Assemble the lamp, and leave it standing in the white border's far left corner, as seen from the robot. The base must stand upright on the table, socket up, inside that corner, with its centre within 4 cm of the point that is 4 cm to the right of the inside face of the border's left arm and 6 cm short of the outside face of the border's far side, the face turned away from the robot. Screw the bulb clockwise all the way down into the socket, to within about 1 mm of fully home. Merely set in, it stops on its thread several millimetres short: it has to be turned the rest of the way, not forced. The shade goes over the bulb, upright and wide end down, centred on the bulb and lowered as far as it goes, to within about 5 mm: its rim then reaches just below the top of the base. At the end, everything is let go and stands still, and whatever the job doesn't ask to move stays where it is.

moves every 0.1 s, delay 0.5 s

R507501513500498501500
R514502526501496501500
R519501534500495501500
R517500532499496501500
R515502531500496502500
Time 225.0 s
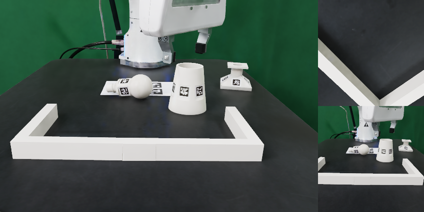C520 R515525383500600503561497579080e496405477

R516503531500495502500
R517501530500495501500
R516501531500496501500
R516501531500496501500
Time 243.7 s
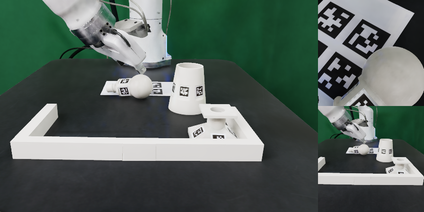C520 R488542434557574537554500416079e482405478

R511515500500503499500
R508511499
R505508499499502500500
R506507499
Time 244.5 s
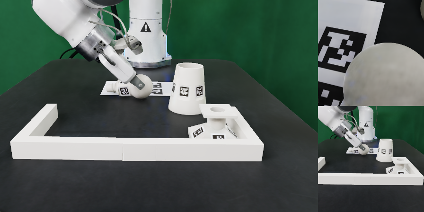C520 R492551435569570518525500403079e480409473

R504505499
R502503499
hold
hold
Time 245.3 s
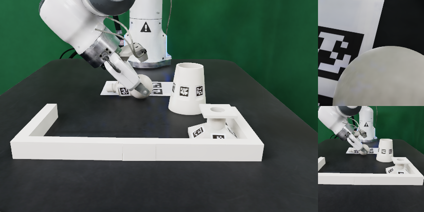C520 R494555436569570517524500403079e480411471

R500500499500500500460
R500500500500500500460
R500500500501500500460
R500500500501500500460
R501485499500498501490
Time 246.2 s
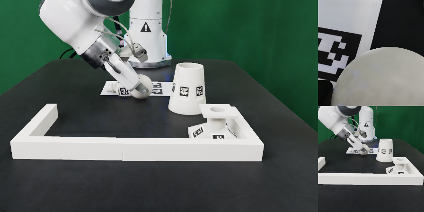C520 R494555435569570517524500403060e481410471

R508474487497483510490
R506473487496484509490
R506472487495484509490
R507472487494484508490
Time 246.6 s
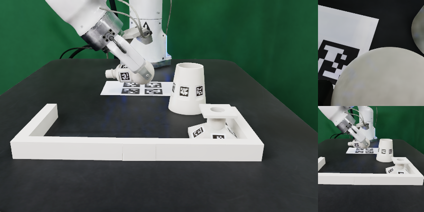C520 R496544433564574521533498406060e483404479

R508473487494484508490
R508473487494484508490
R507473487493484508490
R507475487493484507490
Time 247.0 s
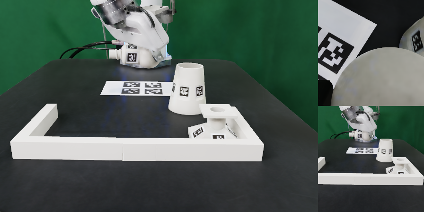C520 R499533427547583530556499417060e489399487

R507477487493484506490
R507483486492484505490
R507486486491484505490
R507491486490484505490
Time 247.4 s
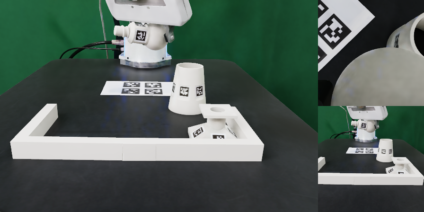C520 R502522421529591530575498434060e491395494

R508494486491484504490
R508498486491484503490
R508500485490484502490
R508501485490484501490
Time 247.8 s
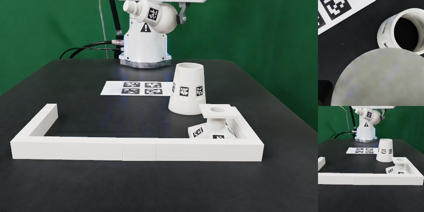C520 R506513414514596524589498455060e493394499

R508501486490484501490
R508501485490484501490
R508501485489484500490
R508501485490484499490
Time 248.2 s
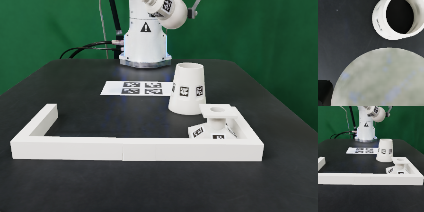C520 R510511408505599512598498479060e494394500

R508500486490484498490
R509500486490484497490
R509501486490484497490
R508501485491484496490
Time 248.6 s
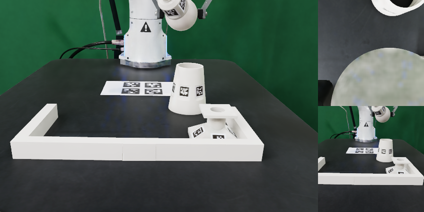C520 R513511401502600498600498505060e495394499

R509501485491484495490
R509500484491484494490
R510501485491484494490
R510502484491484494490
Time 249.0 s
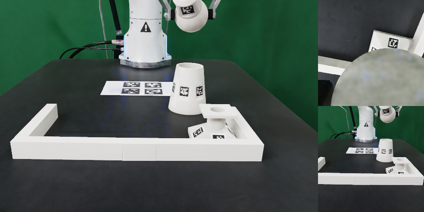C520 R517511395507598484595498530060e496395497

R509503484492484493490
R509506485493484492490
R510507484493483492490
R510509484493483492490
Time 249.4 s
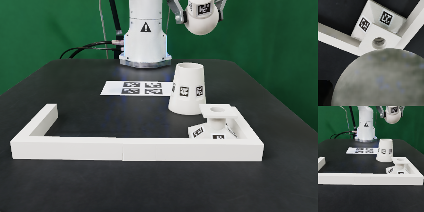C520 R521511389519595474585497553060e496396492

R510510485494485492490
R505507491496491494490
R503507495498495496490
R504507498498496498490
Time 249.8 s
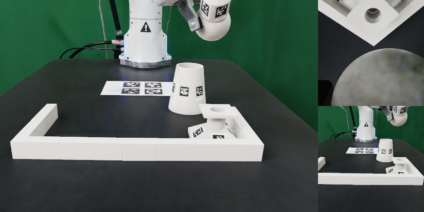C520 R525513382535589470569497573060e494399486

R504509496499496498490
R501509495499497498490
R501506496499497498490
R502505497499497498490
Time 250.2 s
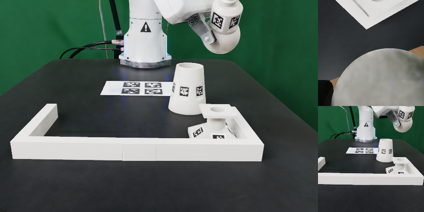C520 R528517377548583472554497584060e490404478

R502504499
R501504499
R500504499
R500503499
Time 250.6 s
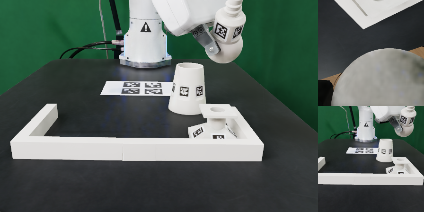C520 R530520376552581473549497587060e489406475

hold
hold
hold
hold
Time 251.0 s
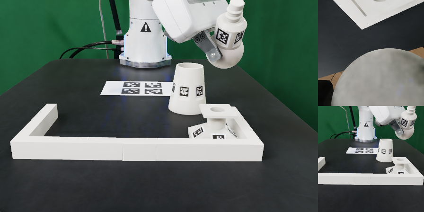C520 R530522376554580474547497588060e488407473

hold
R493503505502506505490
R486507509505512509490
R485508514508514512490
R487507512509514511490
R484507511509515511490
R482508511509515511490
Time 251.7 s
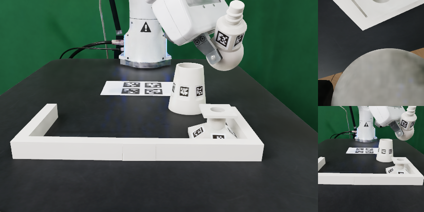C520 R529523376553581473549497587060e488408473

R483507512510514510490
R484507512511514509490
R483507512511514509490
R483506511511514509490
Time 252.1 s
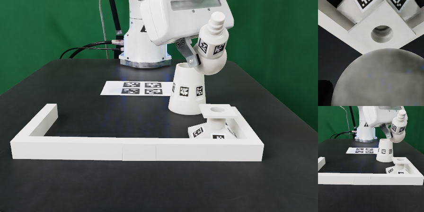C520 R523527380534590474567496575060e494406476

R485506512512514508490
R484506511512514507490
R483507510512515506490
R483508510512515506490
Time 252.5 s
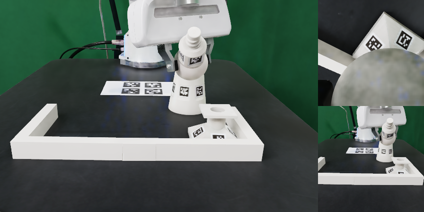C520 R516530385517597482582497558060e500405478

R484507510513514505490
R485506510513514504490
R485506510513514503490
R484507510513514503490
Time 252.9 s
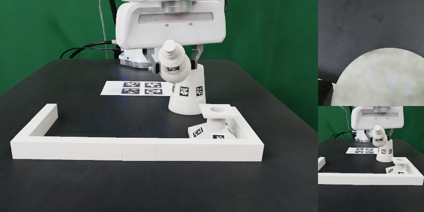C520 R509533390505600497592497538060e503405478

R485507510514514502490
R484507509514514501490
R485506509513514500490
R485506510513514499490
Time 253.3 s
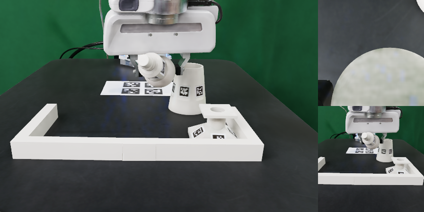C520 R502537396500599515599498516060e504407475

R485506510514514498490
R485506509514514498490
R485507509513514497490
R486507510513514497490
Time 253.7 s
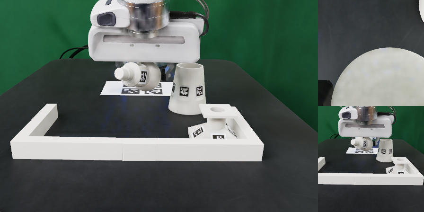C520 R496540401503594535600499494060e504411471

R485507510512514496490
R485508509512514495490
R489512506509510496490
R494514502505505498490
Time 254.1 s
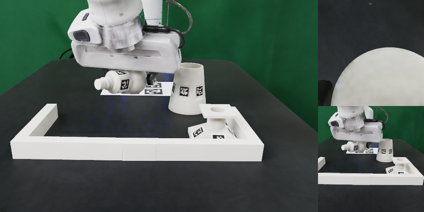C520 R490543405515585551596499473060e500416465

R500513500503502499490
R500508501502502500490
R496506501502503500490
R497504501
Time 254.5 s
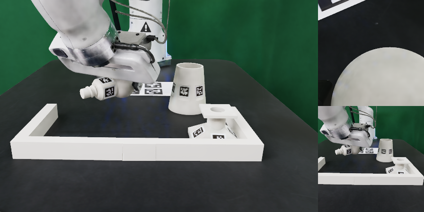C520 R484547410532574559588499453060e495422459

R499505500
R500506499
R499508499
R499507500
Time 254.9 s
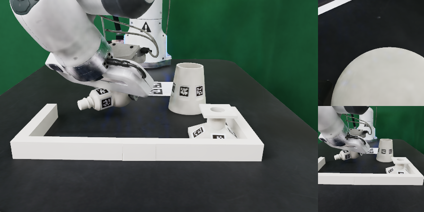C520 R483552411536571561586499450060e494427456

R499503499
hold
hold
hold
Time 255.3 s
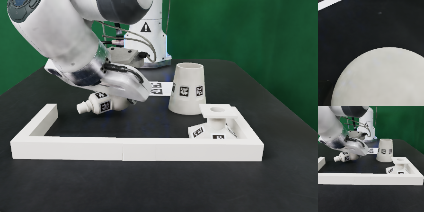C520 R483554411537570561586499449060e493428455

hold
R499500500501500500521
R499500500501500500521
R499500500500500500517
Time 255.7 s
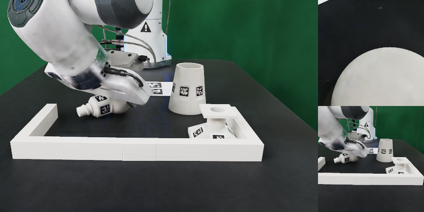C520 R483555411537570561586499449060e493429454

hold
hold
hold
hold
R501485501500499500500
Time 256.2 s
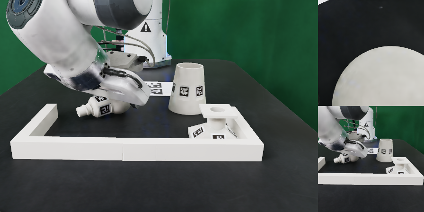C520 R482555411537570561586500448078e493430454

R501471501500497500500
R501469501500490500500
R499479502499483501500
R501494503500480501500
R501496501499481501500
R499495500499481501500
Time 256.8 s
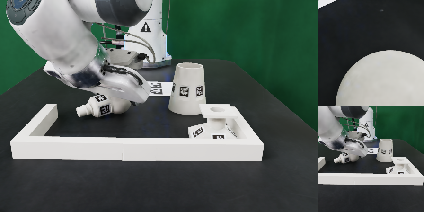C520 R482552411536570562586499450079e493428455

R498494501499481500500
R500495502499481500500
R500496502499481500500
R500495502499481500500
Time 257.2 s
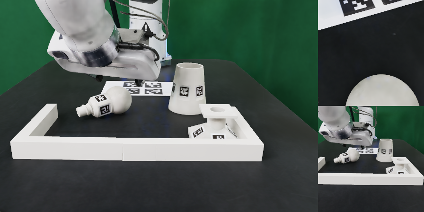C520 R483544412520571568596499473079e496423459

R500496501499481500500
R500495501498481500500
R500495501498481500500
R500495502499481500500
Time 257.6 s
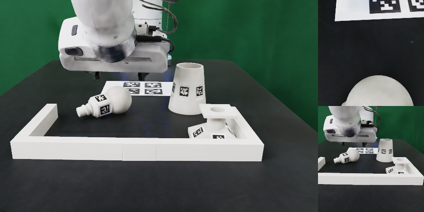C520 R483542412499572570600499502079e500421460

R500496502499481500500
R500496501499481500500
R500495501499481500500
R499495501499481499500
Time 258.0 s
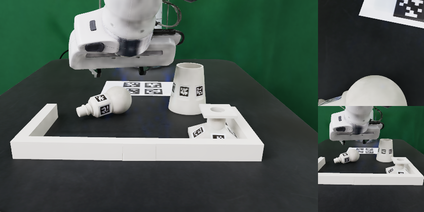C520 R483540412480573565595499531079e503418464

R499496501498481499500
R499496502498481499500
R500495502499481500500
R500496501499481500500
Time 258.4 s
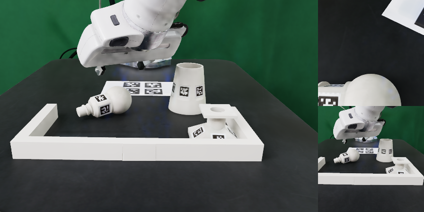C520 R483538412462574555582499557079e506414468

R500497500499481499500
R500498501499481499500
R499498501499481499500
R500500501499481499500
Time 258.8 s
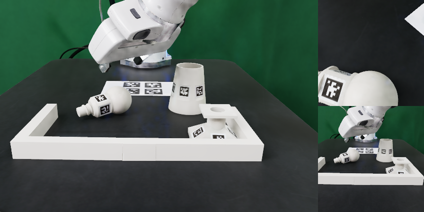C520 R483536412449576541562499579079e506409473

R499500501500481499500
R499500500500481499500
R500500500499482499500
R500502501499481499500
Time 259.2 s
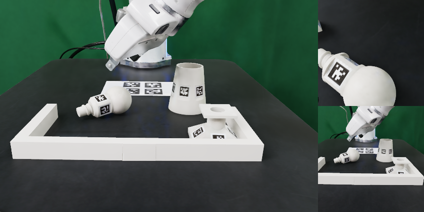C520 R484535412440577523536500593079e505405478

R499504501500481499500
R499505500500481499500
R499505499500481499500
R500505500499481499500
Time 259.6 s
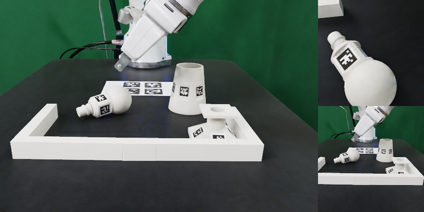C520 R485535412437578505507499600079e504403482

R499505500499482499500
R499506500499482499500
R499506500500482499500
R499504499500489499500
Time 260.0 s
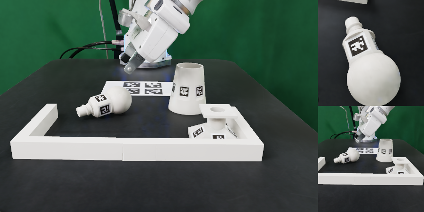C520 R485537412440579487478499597079e502401484

R498502499
R499500498
hold
R499501499
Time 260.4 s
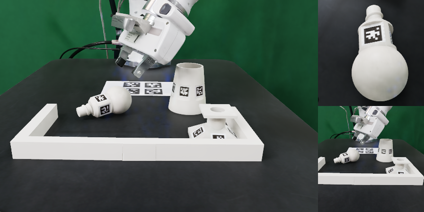C520 R486539412447580471451499587079e501401484

R499501499
R499501499
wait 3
R495513497500501500500
R492523494
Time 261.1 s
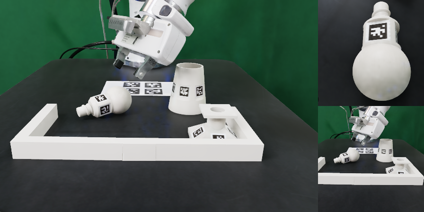C520 R486540412450580468446500584079e501402483

R493523494500501500500
R495516494
R496511496
R495514497
R496513497
R498509497
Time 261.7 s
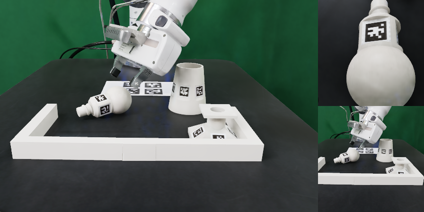C520 R484546411449580469447499585079e503405478

R499506499
R498506499
R498506498
R498507498
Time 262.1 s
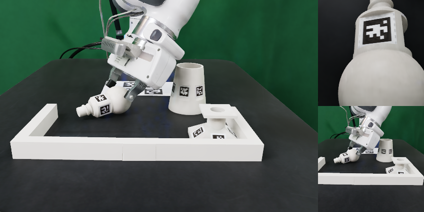C520 R481551409448580469448499585079e504410472

R499507499
R500504499
hold
hold
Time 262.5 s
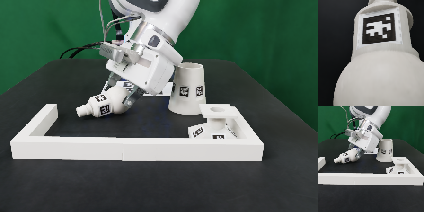C520 R481554408448580469448500585079e505412470

hold
hold
hold
hold
